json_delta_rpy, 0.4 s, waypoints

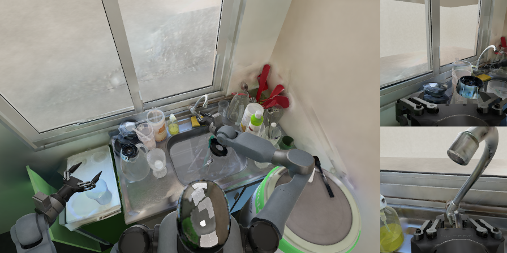R 716 -28 108, 79 45 -42, 50 -87 1, 28. L 297 445 277, 88 -39 -27, -40 -92 1, 103. Camera -112 41 1168, 57 -2 -82, -1 -100 1

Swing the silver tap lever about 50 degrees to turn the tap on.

{"right": {"position": {"x": -3.4, "y": 5.4, "z": 0.0}, "rotation": {"roll": 0.3, "pitch": 0.3, "yaw": 0.6}, "grip": 0.26}}
